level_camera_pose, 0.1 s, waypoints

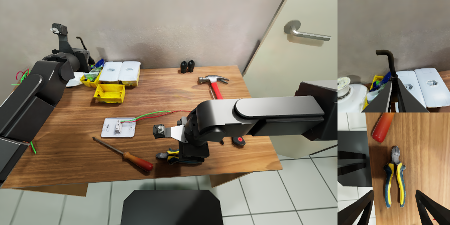R 40 432 146, -28 96 -3, -2 2 100, 63. L -299 350 470, 10 34 93, 99 2 -11, 8. Base. Camera 525, 0 85 53, 100 0 0
R510608286472596497498502600063 L425587367510534593599502489008 B500500500

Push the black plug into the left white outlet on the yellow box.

R510607287472596498498502600064 L437592372506522597600500494000
